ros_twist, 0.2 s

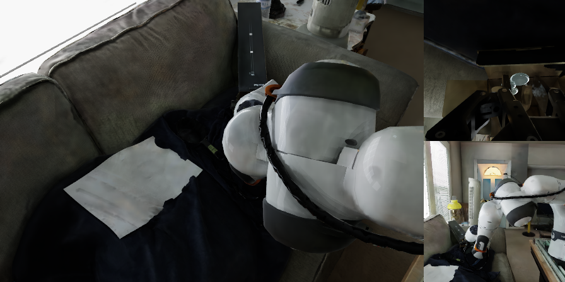R 659 -256 118, 44 -66 -62, 83 56 -1, 32. Camera 213 398 818, 46 -48 -74, -72 -69 0

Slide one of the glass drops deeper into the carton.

twist: {linear: {x: 0.007, y: 0.002, z: -0.001}, angular: {x: 0.00, y: 0.00, z: 0.00}}
gripper: {position: 0.029}
